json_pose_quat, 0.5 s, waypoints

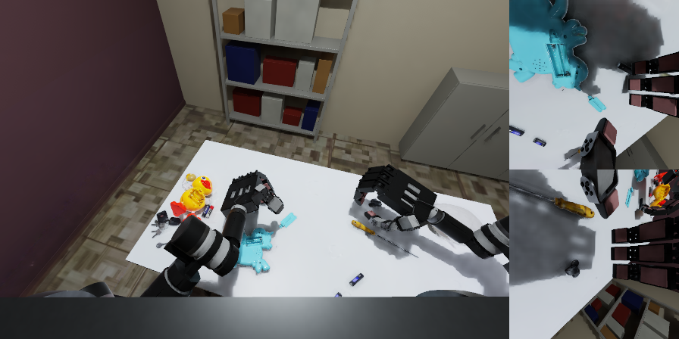R 495 -370 80, -16 93 -32, 99 16 -4, 39, tips -24 92 161, -34 129 158, -38 153 136, -36 171 109. L 494 -61 79, 38 -92 -10, -54 -31 78, 76, tips -25 -97 158, -8 -176 184, -15 -199 159, -9 -210 124. Base. Camera 111 2 738, 64 0 -77, 0 -100 0
{"right": {"position": [0.495, -0.370, 0.080], "rotation": [0.453, -0.536, -0.612, -0.365], "gripper": 0.039, "thumb": [-0.024, 0.092, 0.161], "index": [-0.034, 0.129, 0.158], "middle": [-0.038, 0.153, 0.136], "ring": [-0.036, 0.171, 0.109]}, "left": {"position": [0.494, -0.061, 0.079], "rotation": [0.580, 0.733, -0.103, 0.340], "gripper": 0.076, "thumb": [-0.025, -0.097, 0.158], "index": [-0.008, -0.176, 0.184], "middle": [-0.015, -0.199, 0.159], "ring": [-0.009, -0.210, 0.124]}, "base": [0.000, 0.000, 0.000]}

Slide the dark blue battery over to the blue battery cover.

{"right": {"gripper": 0.038, "thumb": [-0.024, 0.092, 0.162], "middle": [-0.038, 0.152, 0.136]}, "left": {"position": [0.482, -0.166, 0.080], "rotation": [0.636, 0.694, -0.238, 0.238], "thumb": [-0.026, -0.097, 0.157], "index": [-0.009, -0.176, 0.184], "ring": [-0.012, -0.213, 0.126]}}
